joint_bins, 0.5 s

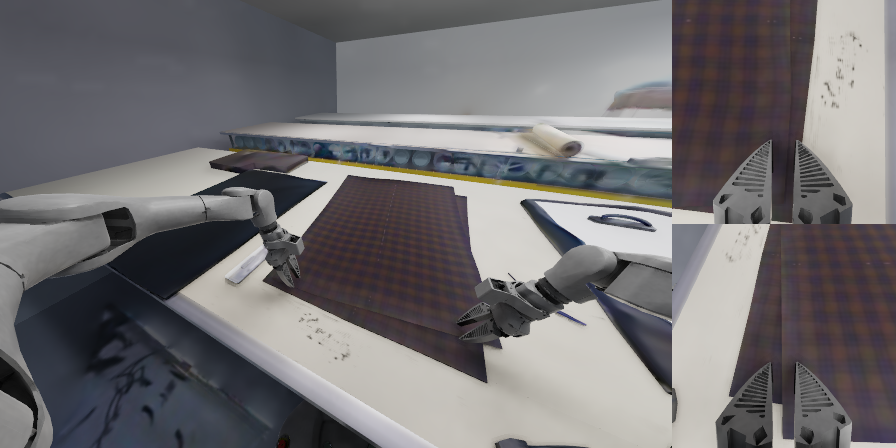R joints -103 -77 37 -117 18 -29 63, 338 -342 40, 11 36 -93, 95 -31 -1, 39. L joints -33 53 101 -87 -13 13 -69, 523 207 44, -6 -19 -98, -95 30 0, 38. Base. Camera 53 26 633, 82 2 -57, 1 -100 -2

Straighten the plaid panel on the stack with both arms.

137 126 112 133 127 132 123 82 121 121 146 136 119 122 139 81 128 128 128
